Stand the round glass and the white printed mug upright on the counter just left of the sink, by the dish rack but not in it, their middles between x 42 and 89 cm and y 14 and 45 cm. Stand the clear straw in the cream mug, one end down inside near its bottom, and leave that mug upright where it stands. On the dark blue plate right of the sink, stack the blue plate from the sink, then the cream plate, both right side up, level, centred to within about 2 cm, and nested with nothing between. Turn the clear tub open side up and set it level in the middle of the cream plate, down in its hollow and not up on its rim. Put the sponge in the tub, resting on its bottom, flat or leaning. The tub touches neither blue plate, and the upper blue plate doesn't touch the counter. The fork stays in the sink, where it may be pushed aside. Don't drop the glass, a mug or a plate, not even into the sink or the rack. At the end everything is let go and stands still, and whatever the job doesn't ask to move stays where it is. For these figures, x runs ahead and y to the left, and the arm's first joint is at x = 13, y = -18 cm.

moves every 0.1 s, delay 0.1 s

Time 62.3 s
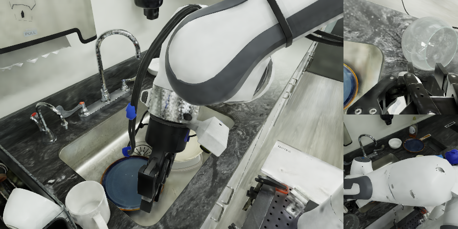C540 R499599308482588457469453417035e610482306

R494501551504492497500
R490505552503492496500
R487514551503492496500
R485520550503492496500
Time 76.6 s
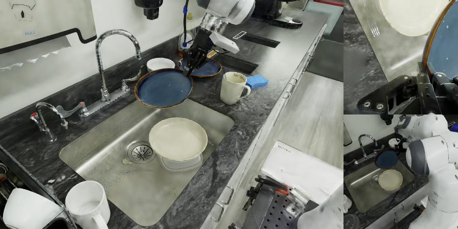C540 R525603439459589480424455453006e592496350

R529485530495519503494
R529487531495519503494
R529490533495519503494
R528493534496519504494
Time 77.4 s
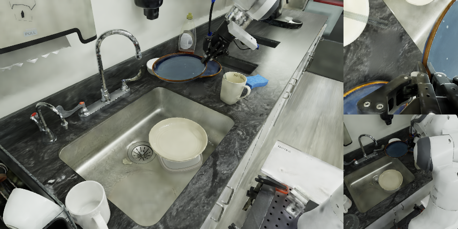C540 R543599459447585494417447485006e598497354

R526508541498521504494
R527509541498521504494
R527511541498521504494
R527512540498521504494
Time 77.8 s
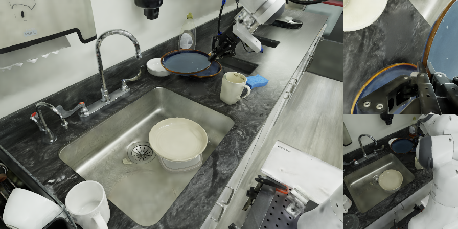C540 R552602470443582504418443502006e599500359

R526515540499521503494
R526517540499520503494
R517511529499515502494
R515512526499514503494
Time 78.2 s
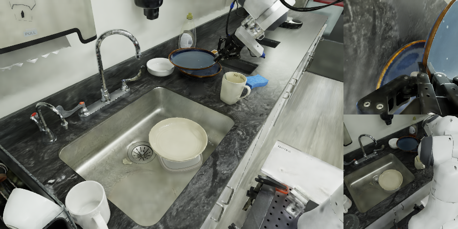C540 R560608480442580514421440516006e600503363

R514510525499513503494
R514510524499513503494
R511507519499510502494
R509506517500509501494
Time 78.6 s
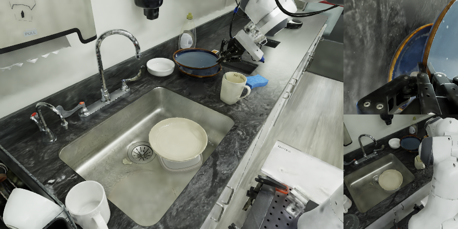C540 R564612486442579520425439524006e600506366

R507505515500508501494
R506504515500508501494
R505504513500507501494
R506503513500507502494
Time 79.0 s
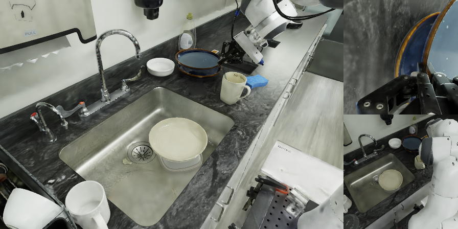C540 R566614488443578524427438528006e600508368

R505503512499506502494
R505502512499506502494
R505502512500506501494
R503500510500505501494
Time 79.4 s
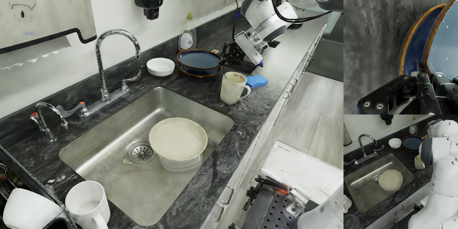C540 R567616490443578526429437531006e600509369

R501499508500504501494
R500497506500503501494
R500497506
R500496505
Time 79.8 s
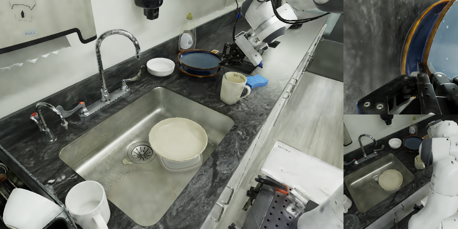C540 R568617491443578527429437532006e600510370

R500496505
R500497504
R500498503
hold
hold
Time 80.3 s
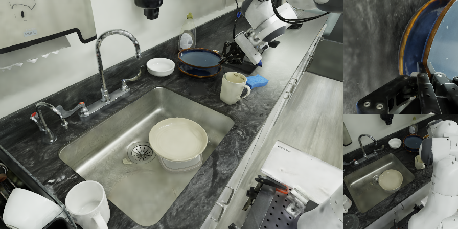C540 R568616492443577528430437534006e601510370

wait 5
R500507501
R500514501501500499494
R500513501
R500515501
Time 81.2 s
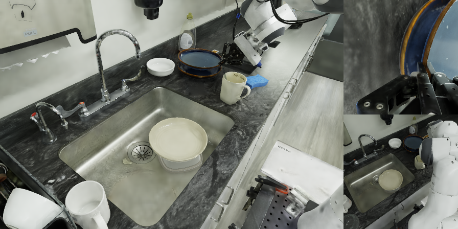C540 R568618493444578528431437535006e600511371

R500514501
R500511501
R501510501
R501508501
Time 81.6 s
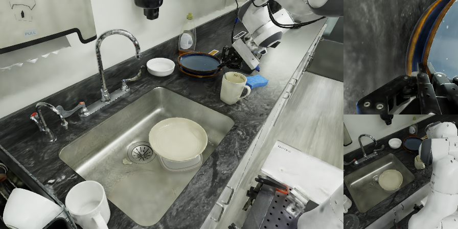C540 R567622493444578528431437535006e600513372

R501507501
R500507501
R500505500
R500503500
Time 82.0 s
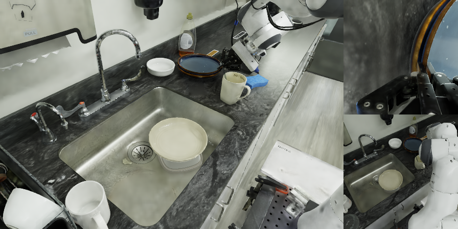C540 R567624493444578528431437535006e600514373

R500501500502498500514
R499500500
R498499501502498500511
R499502498
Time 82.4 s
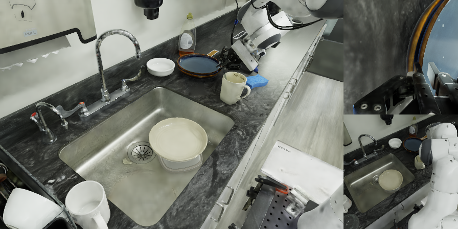C540 R567622494443577530432436535020e600514373

R500505495
R500506494
R500507494
R500507494
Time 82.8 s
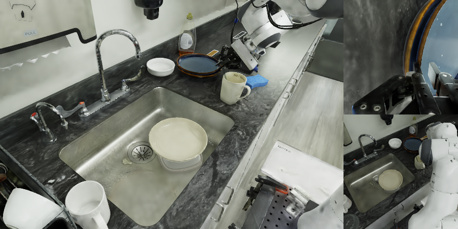C540 R566622495443576530432436534017e600514373

R500507494
R501507494
R501506495
R502506495
R502505495
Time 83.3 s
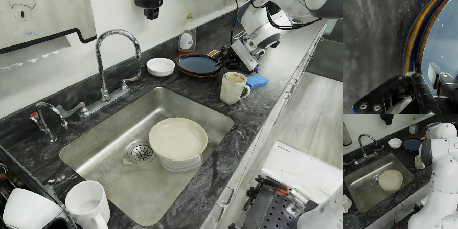C540 R566622494443577529431436533017e600514373

R502504496
R502503497
R502502498
R502502498
R502502498
R502502498
R502502498
R502502498
R502502498
R502502498
R502502498
R502502498
R508492495
R514482492
R516472490
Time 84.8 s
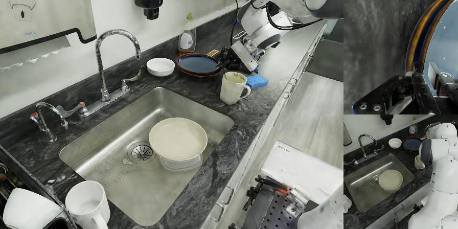C540 R567623493443577529431436533017e600513372

R514462489499499499500
R498459482499495496500
R483460474497492494500
R471466466495490492500
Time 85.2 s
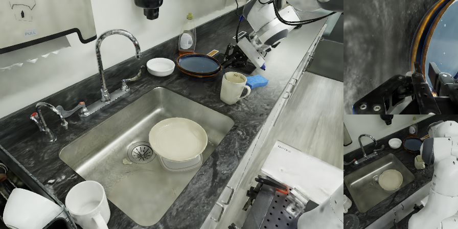C540 R571616490446579528427439531017e601508368

R464472462495489490500
R463477461494488489500
R464479461494488488500
R467480461495488488509
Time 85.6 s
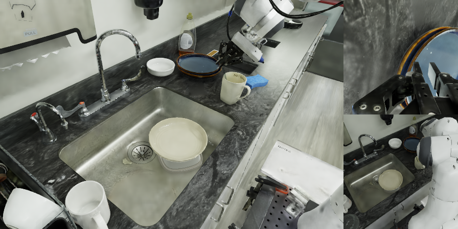C540 R561612479452586518417449523017e598503362

R469480462495489488509
R470480462495489487506
R471480462496489487500
R471480462496490487500
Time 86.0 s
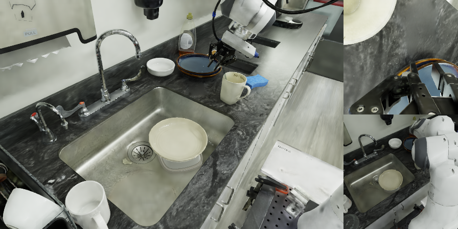C540 R551610467462592509409462512027e594499356

R472481461497490487500
R473482461497490487500
R474482461498490486500
R475483461499490486500
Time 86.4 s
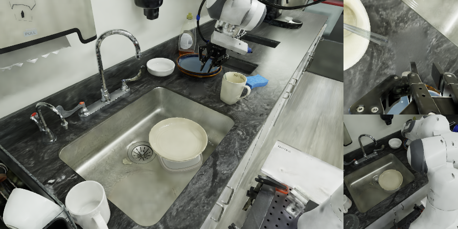C540 R542609455474597502403474500027e592496350

R476484461499490486500
R477485461500490486500
R478486461501490486500
R479489462502491486500
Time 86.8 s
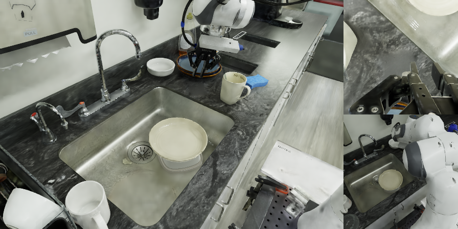C540 R534608443487599499402487487027e589494345

R479492461503491486500
R479496462504491487500
R479498462505490487500
R480500463506490487500
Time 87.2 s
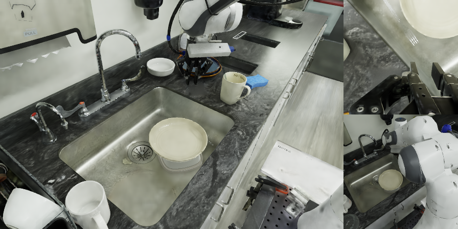C540 R527611430501600501403501474027e587493340

R480501464507491487500
R480503465508491488506
R480504467508491488506
R480505468509491489500
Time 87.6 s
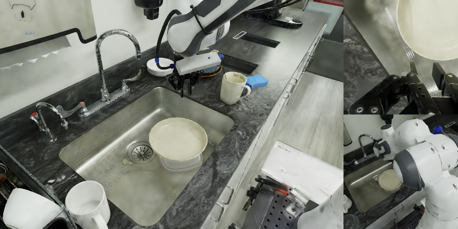C540 R521616417514599506409515462033e584492336

R479506470510491489500
R479508471510491490500
R478510472510491490500
R477513473511491490500
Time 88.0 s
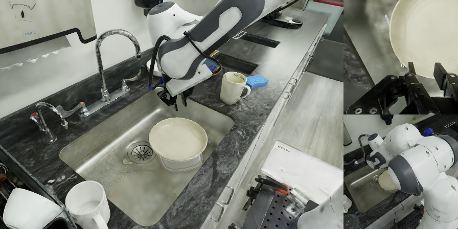C540 R517621405524596515417528452033e580493333

R476514475511491490500
R476515475511491489500
R475515475511491489500
R475515475511491489500
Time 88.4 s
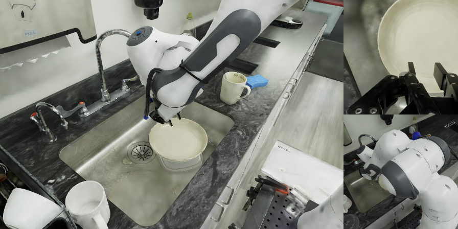C540 R512628393531592526428540444033e574495330

R474515476512491489500
R473514477512491490500
R471513478513491490500
R474506490511495493500
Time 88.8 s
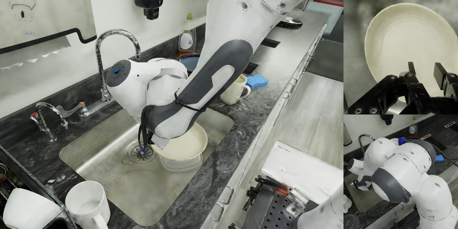C540 R509636381537586536441552438033e568498327

R473505492511495494500
R473503495510495494500
R473503495510496495500
R475500498509498497500
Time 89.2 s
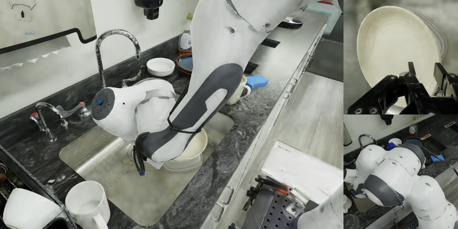C540 R506640375540581543450558436033e562502324

R476499499509498497500
R477497501509498498500
R478497501509499498500
R478496501508499499500
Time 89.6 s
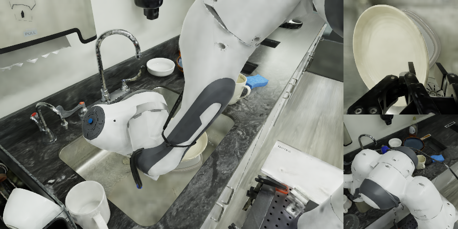C540 R504643372541578547455562436033e558505322

R478496501508499499500
R478495502508500499500
R479495502508500499500
R478496502508500500500
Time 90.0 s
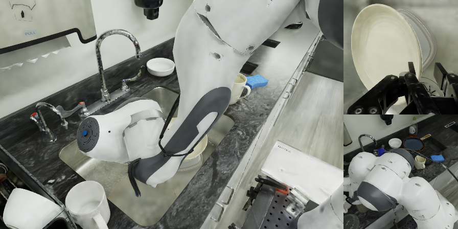C540 R503644370542576549459564435033e556506321

R479495504507500500500
R481493506507501501500
R482491507507502501500
R482490508507502502500
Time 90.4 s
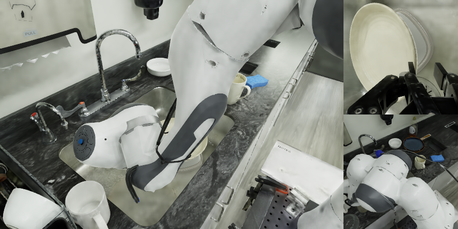C540 R502645369542575551461565435033e555508321

R482490508506502502500
R482490508506502502500
R484492506505501502500
R487495504504501502500
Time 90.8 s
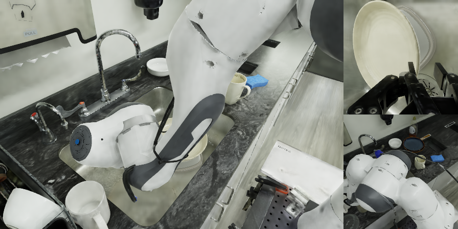C540 R499643370542574553459567438033e554508320

R493498502
R497500501
hold
hold
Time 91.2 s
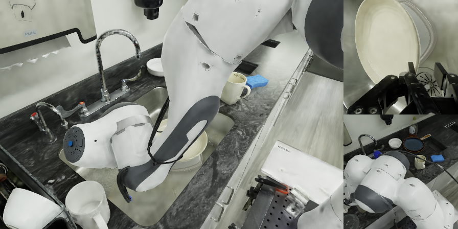C540 R497643371541573555458568440033e553509320

hold
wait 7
R506509507501500500500
R511518514502500499500
R515526518
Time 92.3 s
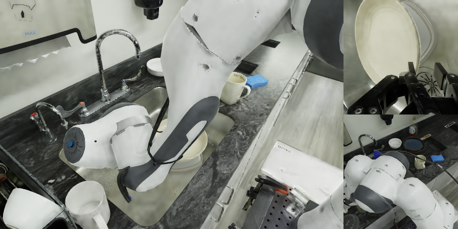C540 R498643372542572556459570441033e553510321

R516532519
R510528514
R506521510
R502514505
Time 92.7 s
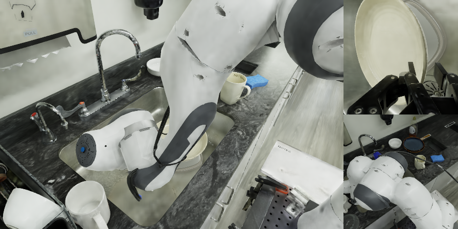C540 R503650377544570556460571442033e551513322

R500511503499499503500
R499509502499499503500
R500508501499499503500
R500507500499500503467
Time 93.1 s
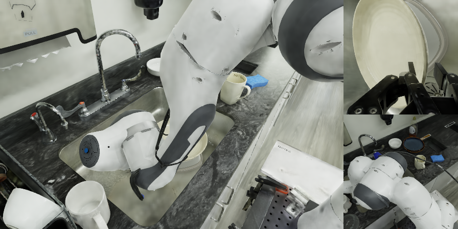C540 R503651378543570557460571443033e550513323

R500507500499500502467
R500507500498500502471
R500507500498500502480
R501506500499500502489
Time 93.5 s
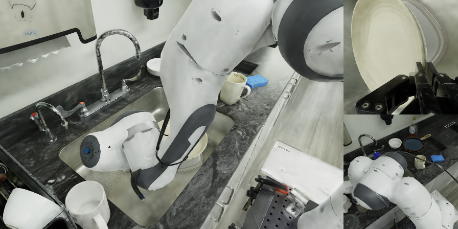C540 R502652378543571557460571442010e550514323

R501505501499500501490
R501504501499500501490
R502503501
R502503500
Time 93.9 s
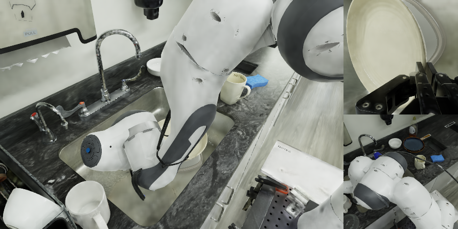C540 R502652378542571556459570442009e550514323

R503502500
R503501500
R503491500
R503482500
R503469500499500501491
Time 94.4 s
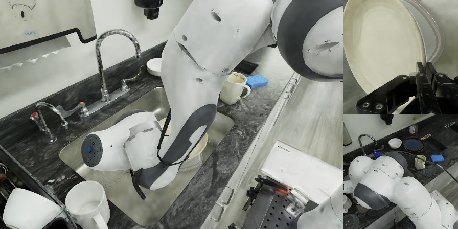C540 R502652378541572556458569441009e551513323

R502457500
R502445499499500500491
R500437498499499500491
R502446496
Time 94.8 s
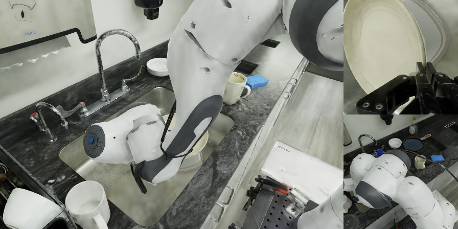C540 R502646379539574555456567441009e554509323

R505458494
R507470493499501496491
R507477493499501495491
R505480493499501495491
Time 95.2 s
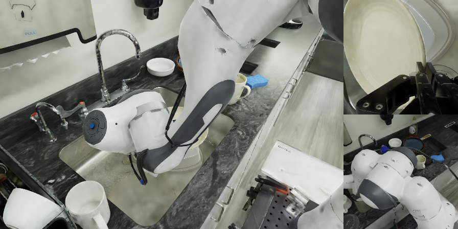C540 R502640379537575555455566440009e559504323

R504481495500501496491
R503484497
R502490500
R502496501
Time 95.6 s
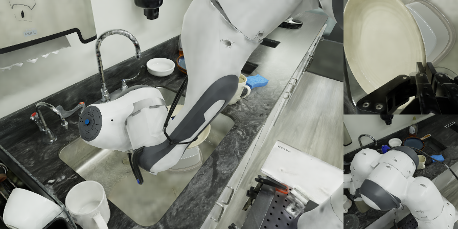C540 R502635378540574554457567440009e560503322

hold
R500503501
R499503501
R499503501
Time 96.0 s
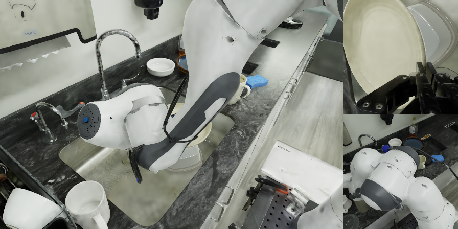C540 R503635378540574554457568440009e561503322

R499503501
R499503501
R499503501
R499502501
R498501501
R498500501
R497500501
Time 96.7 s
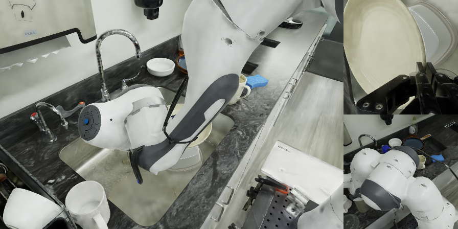C540 R503635378541573554458568440009e560503322

R497500501
R500492513500499501491
R502485525500497501491
R505478536500496501491
R506472542499494501491
R506469544499493502491
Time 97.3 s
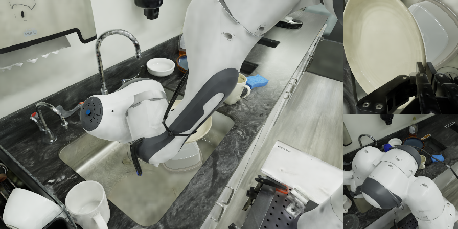C540 R504632385541573554458568440009e562502324

R506467543499492502491
R506468541500492502491
R507469539500491502491
R507471538500491502491
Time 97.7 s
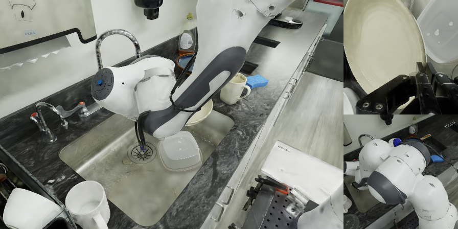C540 R506623399539574555459567438009e567499327

R508472538500491502491
R508473539500491502491
R508474540500491502491
R508475541500491502491
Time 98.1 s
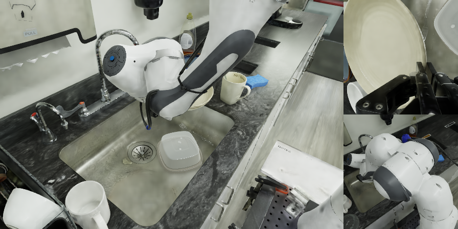C540 R509616410536575556461566436009e571496329

R507475542500491502491
R507476543500491502491
R505476544500491502491
R505478545500490502491
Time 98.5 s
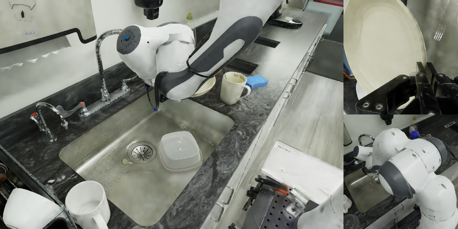C540 R513611423533576556464565433009e575495332

R505479545501490502491
R506481546501490502491
R506483546501491502491
R506486547501491502491
